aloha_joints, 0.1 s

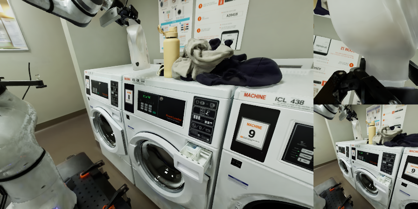R joints -14 -20 29 -115 -17 157 17, 621 194 303, 89 2 -46, -12 97 -20, 57. Camera 48 -458 161, 68 62 -39, 66 -75 -5
[-0.238, -0.355, 0.504, -2.012, -0.300, 2.742, 0.291, 0.70]

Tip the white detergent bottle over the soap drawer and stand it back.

[-0.185, -0.138, 0.473, -1.862, -0.197, 2.806, 0.226, 0.20]
